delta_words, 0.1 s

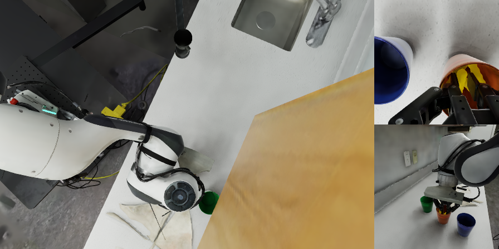R -14 912 -117, 1 100 0, 91 -1 -41, 20. Camera 966, 0 100 7, 100 0 0

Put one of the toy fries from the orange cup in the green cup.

R close 19
